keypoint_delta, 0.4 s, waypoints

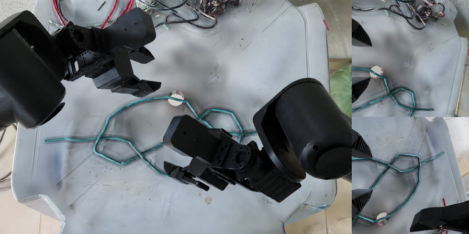R 7 747 116, -51 83 23, 42 0 91, 49. L -45 748 272, 54 83 15, 26 0 -97, 49. Camera 867, 1 97 24, 100 -1 0

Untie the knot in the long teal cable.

R473497479516509486501509483 L523495494484509488499509482
